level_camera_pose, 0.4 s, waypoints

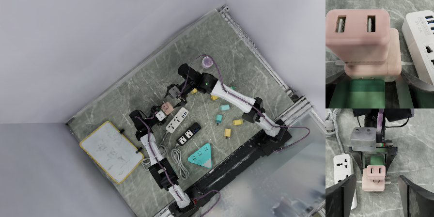R 38 1170 124, -72 37 -59, -64 -2 77, 65. L 15 1330 92, 75 28 60, 63 0 -78, 58. Camera 1347, 0 100 8, 100 0 0
R510792281428537441436498577065 L504832273575528560563500422058

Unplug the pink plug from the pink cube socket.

R509800281430538440436502577066 L503838269574531560564497423045
